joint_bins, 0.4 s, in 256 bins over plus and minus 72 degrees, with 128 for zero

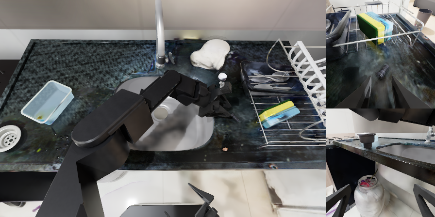R joints 15 29 50 -124 -6 -11 1, 227 -2 -8, 71 70 1, 70 -71 0, 99. L joints 71 2 -79 36 50 -64 -4, 496 -174 41, -21 -89 -41, -97 23 0, 33. Camera 235 54 553, 46 -2 -89, -1 -100 1

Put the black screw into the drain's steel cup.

128 128 128 128 128 128 128 253 130 133 126 121 123 124 132 86
